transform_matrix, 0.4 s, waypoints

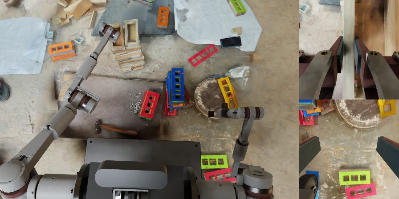R 393 -399 282, 26 0 -97, 0 -100 0, 78. L 843 228 319, 45 8 -89, 18 -98 0, 14. Camera 36 -44 1443, 35 2 -94, 4 -100 -1
right matrix: 0.965 0.001 0.260 0.393 0.001 -1.000 -0.002 -0.399 0.260 0.002 -0.965 0.282; gripper: 0.078
left matrix: 0.874 0.175 0.454 0.843 0.157 -0.985 0.078 0.228 0.461 0.003 -0.888 0.319; gripper: 0.014

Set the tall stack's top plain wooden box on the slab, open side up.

right matrix: 0.966 0.001 0.259 0.393 0.001 -1.000 -0.001 -0.399 0.259 0.002 -0.966 0.282
left matrix: 0.873 0.175 0.454 0.841 0.157 -0.985 0.078 0.228 0.461 0.003 -0.887 0.350; gripper: 0.000
